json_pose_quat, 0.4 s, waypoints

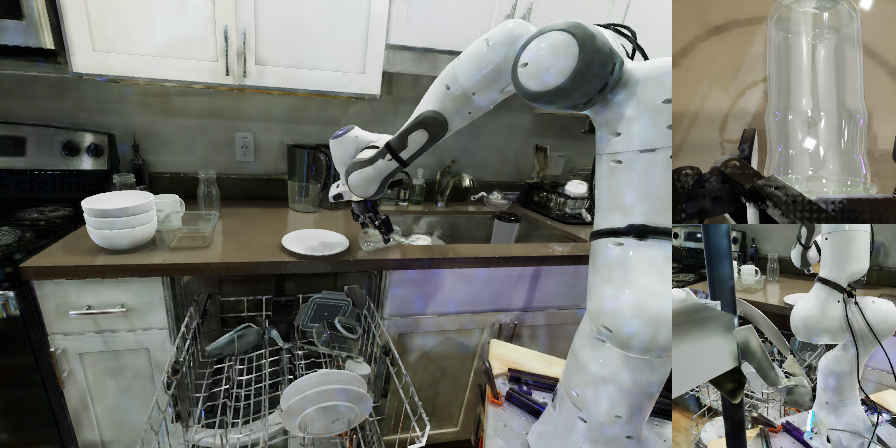R 496 -331 36, -21 -41 -89, -88 48 -1, 85. Camera 224 551 390, 40 -86 -33, -90 -44 6
{"arm": {"position": [0.496, -0.331, 0.036], "rotation": [0.200, 0.495, -0.836, 0.124], "gripper": 0.085}}

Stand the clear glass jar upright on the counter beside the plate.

{"arm": {"position": [0.499, -0.334, 0.033], "rotation": [0.206, 0.490, -0.838, 0.123]}}
